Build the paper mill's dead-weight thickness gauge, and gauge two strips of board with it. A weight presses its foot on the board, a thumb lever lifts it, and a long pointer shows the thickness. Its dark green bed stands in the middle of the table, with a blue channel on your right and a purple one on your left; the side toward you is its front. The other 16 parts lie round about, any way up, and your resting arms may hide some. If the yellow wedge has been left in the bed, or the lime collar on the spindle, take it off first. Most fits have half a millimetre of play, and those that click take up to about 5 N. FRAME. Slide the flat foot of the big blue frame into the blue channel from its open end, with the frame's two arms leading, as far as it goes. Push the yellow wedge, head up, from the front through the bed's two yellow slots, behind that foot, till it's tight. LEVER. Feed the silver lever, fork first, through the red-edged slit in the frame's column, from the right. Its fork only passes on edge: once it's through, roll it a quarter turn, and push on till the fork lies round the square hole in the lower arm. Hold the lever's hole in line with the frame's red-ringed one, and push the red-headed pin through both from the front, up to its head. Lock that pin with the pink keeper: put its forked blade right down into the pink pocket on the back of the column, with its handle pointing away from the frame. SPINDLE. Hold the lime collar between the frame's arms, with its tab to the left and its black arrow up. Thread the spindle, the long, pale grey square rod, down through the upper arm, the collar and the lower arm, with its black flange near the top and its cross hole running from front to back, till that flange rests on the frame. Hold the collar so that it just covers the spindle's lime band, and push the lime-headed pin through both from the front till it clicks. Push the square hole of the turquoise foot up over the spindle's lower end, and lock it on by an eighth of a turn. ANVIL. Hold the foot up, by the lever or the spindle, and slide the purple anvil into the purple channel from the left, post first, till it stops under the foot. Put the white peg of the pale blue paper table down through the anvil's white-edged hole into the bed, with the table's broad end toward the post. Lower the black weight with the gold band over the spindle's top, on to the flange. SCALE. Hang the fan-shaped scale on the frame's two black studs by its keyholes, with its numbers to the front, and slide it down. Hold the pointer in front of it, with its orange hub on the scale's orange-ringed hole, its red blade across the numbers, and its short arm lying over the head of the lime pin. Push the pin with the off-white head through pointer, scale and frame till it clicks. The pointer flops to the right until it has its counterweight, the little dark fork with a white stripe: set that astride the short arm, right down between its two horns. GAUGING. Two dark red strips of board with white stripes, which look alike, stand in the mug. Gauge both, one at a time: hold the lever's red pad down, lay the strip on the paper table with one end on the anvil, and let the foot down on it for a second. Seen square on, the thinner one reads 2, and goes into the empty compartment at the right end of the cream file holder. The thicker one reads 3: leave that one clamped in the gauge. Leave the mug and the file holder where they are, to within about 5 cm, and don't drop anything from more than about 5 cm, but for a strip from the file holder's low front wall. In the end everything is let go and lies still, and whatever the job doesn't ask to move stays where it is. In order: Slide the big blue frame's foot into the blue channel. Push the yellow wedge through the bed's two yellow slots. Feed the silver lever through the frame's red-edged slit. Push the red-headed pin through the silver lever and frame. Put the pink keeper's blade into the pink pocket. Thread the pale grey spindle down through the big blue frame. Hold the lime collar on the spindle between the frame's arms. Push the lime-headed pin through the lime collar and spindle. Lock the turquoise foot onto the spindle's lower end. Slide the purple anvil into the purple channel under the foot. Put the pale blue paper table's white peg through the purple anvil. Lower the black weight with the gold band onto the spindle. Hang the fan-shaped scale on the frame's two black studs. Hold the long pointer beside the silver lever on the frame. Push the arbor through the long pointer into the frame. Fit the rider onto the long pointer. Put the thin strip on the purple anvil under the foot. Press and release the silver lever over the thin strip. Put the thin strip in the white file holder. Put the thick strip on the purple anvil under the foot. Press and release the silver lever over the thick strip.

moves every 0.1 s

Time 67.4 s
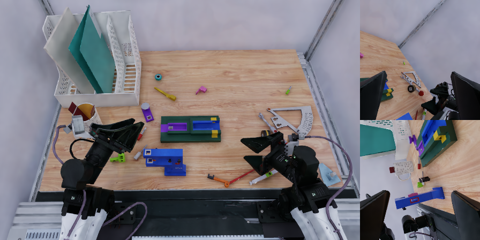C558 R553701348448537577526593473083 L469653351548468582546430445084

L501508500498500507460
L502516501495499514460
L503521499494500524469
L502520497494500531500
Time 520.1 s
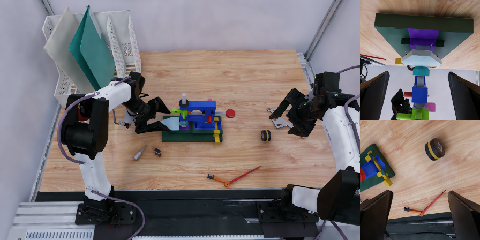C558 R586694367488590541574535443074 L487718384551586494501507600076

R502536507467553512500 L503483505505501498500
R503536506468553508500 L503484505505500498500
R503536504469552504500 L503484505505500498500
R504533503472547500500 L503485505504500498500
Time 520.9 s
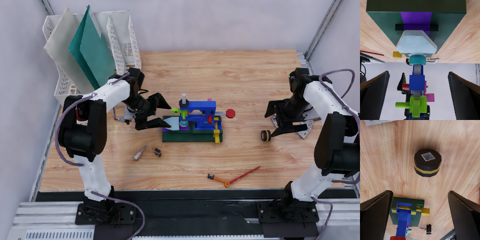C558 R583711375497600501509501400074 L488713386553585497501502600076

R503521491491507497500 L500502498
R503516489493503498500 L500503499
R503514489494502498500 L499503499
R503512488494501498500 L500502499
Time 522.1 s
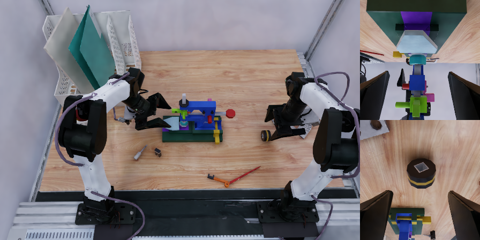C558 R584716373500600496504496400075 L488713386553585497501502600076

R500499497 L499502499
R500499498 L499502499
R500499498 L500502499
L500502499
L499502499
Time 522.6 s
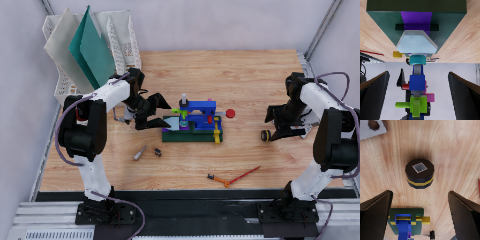C558 R584716372500600495504495400075 L488713386553585497501502600076

L500502499
L500502499
L500502499
hold
hold
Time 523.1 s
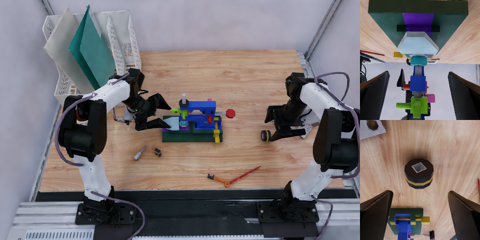C558 R583716372500600494504494400075 L488713385553585497501503600076

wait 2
R500505503502501500500
R501511506503501499500
R501516506503501499500
R501516508504501499500
R501514510504501499500
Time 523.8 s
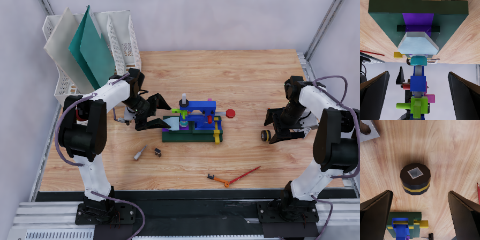C558 R583719371500600494504494400075 L488713385552585497501503600076

R501514509
R501514508
R501515506501501499500
R501512506
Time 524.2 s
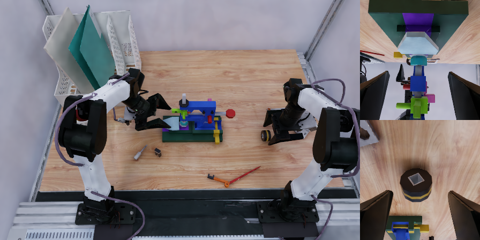C558 R583722371500600495504495400075 L488713385552585497501503600076

R501511505
R500511504500501500500
R500510503
R500508504
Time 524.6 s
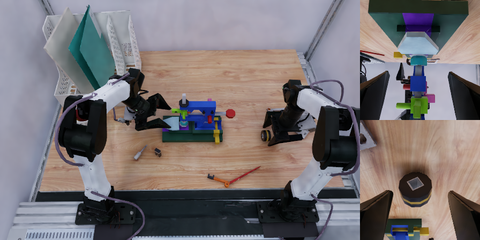C558 R584724371500600494504494400075 L488713385553585497501503600076

R500506505
R500505505
R500505505
R500504504
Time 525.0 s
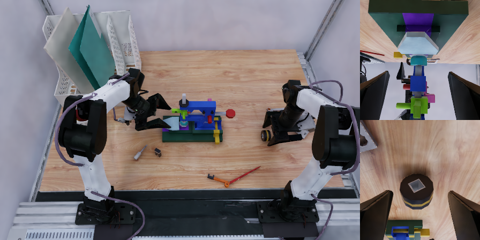C558 R584725372500600494504494400075 L488713385553585497501503600076

R500503503
hold
hold
hold
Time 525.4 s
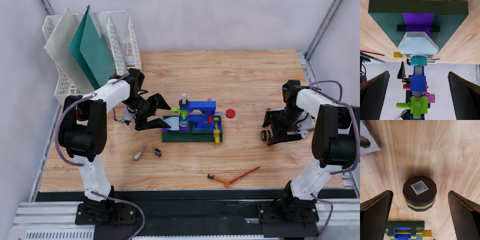C558 R584725372500600495503495400075 L488713385553585497501503600076

hold
hold
R500500499500499500460
R500500499500499500460
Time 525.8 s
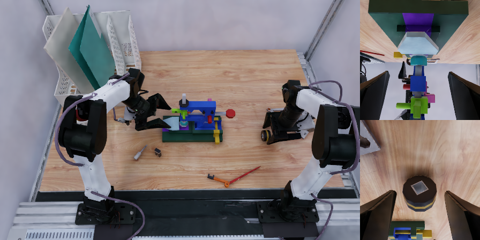C558 R584725372500600495503495400054 L488713385553585497501503600076

R500500499500499500460
R500500500500499500460
R500500500500499500460
R500500500500499500460
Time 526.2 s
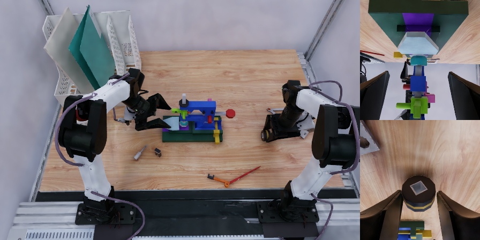C558 R584725372500600495503495400044 L488713385553585497501503600076

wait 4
R499491496498500500490
R499483492497500500490
R499472495498499501490
R499460496499498501490
R492451506507492501490
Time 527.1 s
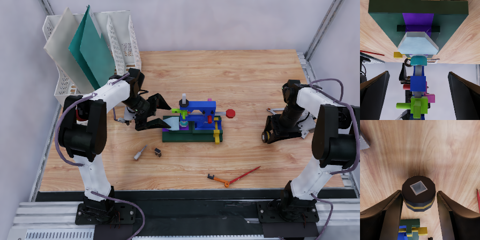C558 R584723370500600490504490401044 L488713385553585497501503600076

R485447513515485501490
R472442514523475502490
R462438514528467502490
R456436516532463503490
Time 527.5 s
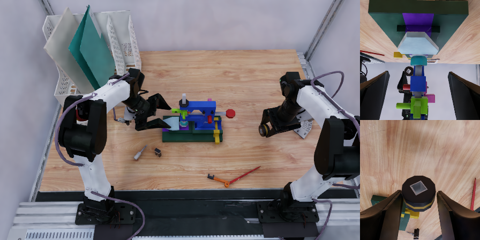C558 R577711371501600506526505404044 L488713385552585497501503600076

R454436517534461503490
R454440519535461503490
R454443521536461502490
R454444521537462502490
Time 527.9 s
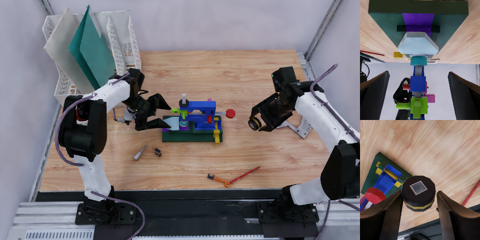C558 R566700372493595529559527424044 L488713385552585497501503600076

R454444522538463502490
R454445521540464502490
R453446520540464502490
R453446519541465501490
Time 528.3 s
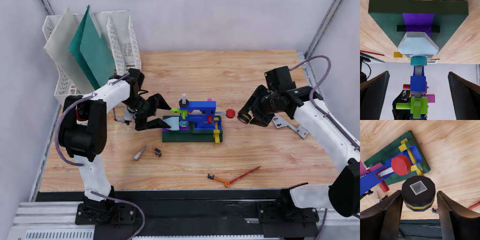C558 R556692373480585548580543458044 L488713385552585497501503600076

R452444520542465502490
R451442521544466502490
R450440521545467503490
R449437520547468504490
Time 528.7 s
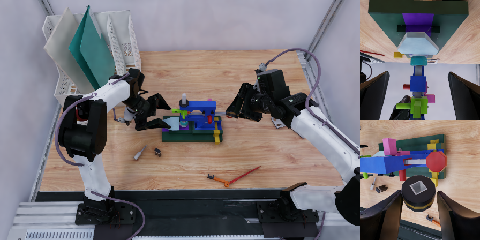C558 R545687375465572560589546497044 L488713385552585497501503600076

R448434520548468505490
R448432519549470506490
R447428518551470507490
R447426516552472508490
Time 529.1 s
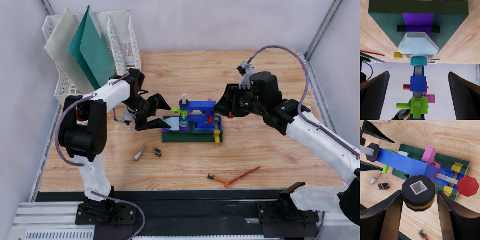C558 R533682378447554566585540535044 L488713385552585497501503600076

R447424515552472509490
R447424515552474510490
R446424514552475510490
R448430512550477511490
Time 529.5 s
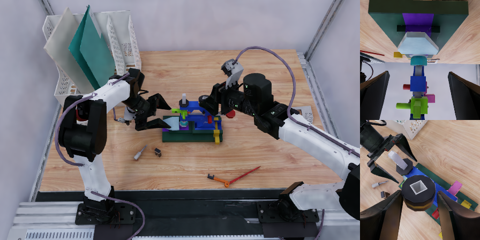C558 R520675381431532565572525564044 L488713385552585497501503600076

R450432510547479511490
R457435508541483512490
R463437507537486513490
R472439505531490513490
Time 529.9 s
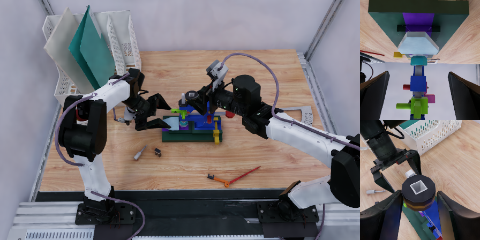C558 R510674385422520560562509578044 L488713385552585497501503600076

R476441503527491514490
R478450499523491515490
R479458496520491515490
R481465493517491514490
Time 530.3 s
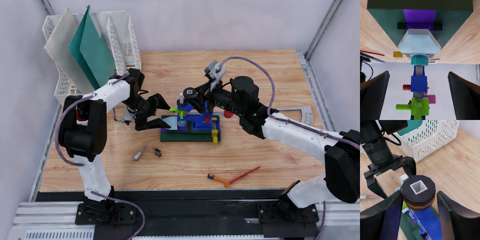C558 R509674387422513561562504578044 L488713385552585497501503600076

R482470492514491512490
R482469491513491511490
R482468490512491510490
R482465489511491510490
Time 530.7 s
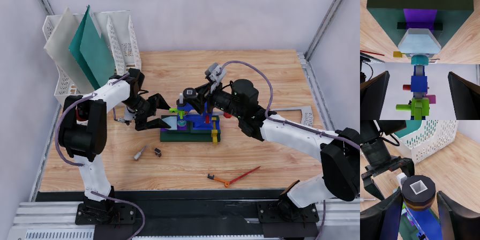C558 R509675388422511562562503578044 L488713385552585497501503600076

R482465489511491510490
R482464489511491510490
R482463489511491510490
R483463489511491510490
R483464489511491510490
R483463489511491510490
R483463489511491510490
R483463489511491510490
R483463489511491510490
R483463489511491510490
R500500500500500500490
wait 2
